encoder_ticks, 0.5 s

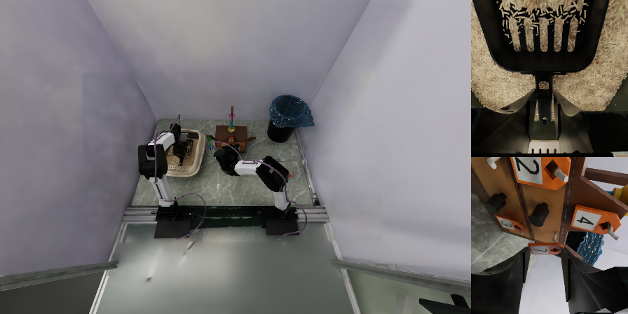R joints 54 114 65 12 58 -61, 387 -52 127, 93 -17 -32, 32 -1 95, 46. L joints 1 114 80 -45 0 7, 376 319 34, 19 -1 -98, -8 -100 -1, 22. Camera -164 2 957, 50 -5 -86, -2 -100 4
2658,3347,2790,2190,2709,1358,46,2065,3347,2955,1542,2047,2131,22

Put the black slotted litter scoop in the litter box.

2658,3347,2790,2190,2712,1358,35,2070,3352,2950,1560,2062,2144,9
